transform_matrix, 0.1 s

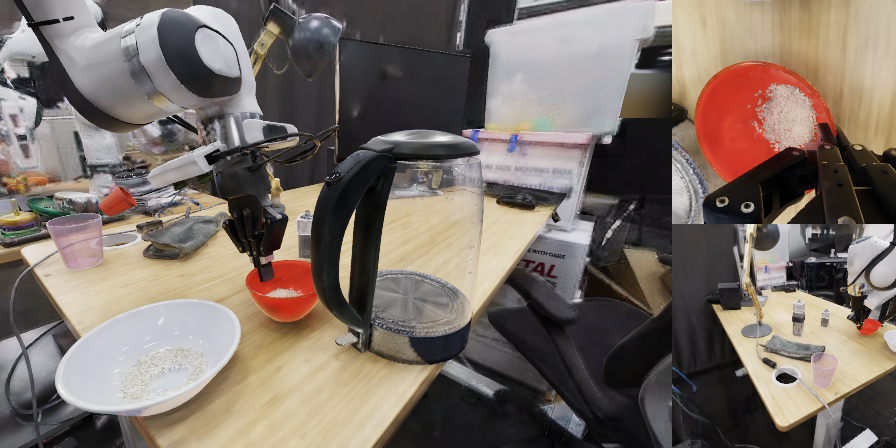R 463 -150 44, -7 -27 -96, 21 94 -27, 4. Camera 126 -435 268, 85 43 -32, 46 -89 2
matrix: -0.976 0.209 -0.066 0.463 0.219 0.939 -0.265 -0.150 0.006 -0.273 -0.962 0.044; gripper: 0.004

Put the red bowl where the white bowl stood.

matrix: -0.976 0.207 -0.066 0.462 0.218 0.934 -0.284 -0.147 0.003 -0.291 -0.957 0.063; gripper: 0.000
